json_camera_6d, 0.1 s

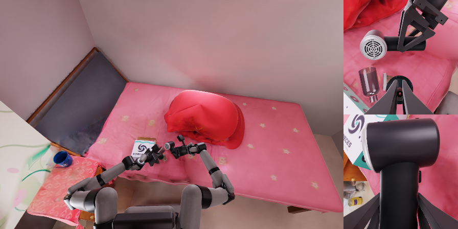R 19 279 1177, -72 27 64, 66 -2 75, 41. L -82 277 1080, 67 3 74, 53 68 -51, 6. Camera 1214, 2 -62 -79
{"right": {"position": [0.019, 0.279, 1.177], "rotation": [-0.216, -0.961, 0.170, 0.659, -0.015, 0.752], "gripper": 0.041}, "left": {"position": [-0.082, 0.277, 1.080], "rotation": [0.517, -0.736, -0.437, 0.528, 0.676, -0.514], "gripper": 0.006}}

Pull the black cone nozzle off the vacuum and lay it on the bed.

{"right": {"position": [0.028, 0.270, 1.190], "rotation": [-0.274, -0.956, 0.101, 0.699, -0.126, 0.704], "gripper": 0.000}, "left": {"position": [-0.070, 0.300, 1.095], "rotation": [0.563, -0.723, -0.400, 0.514, 0.685, -0.515], "gripper": 0.001}}
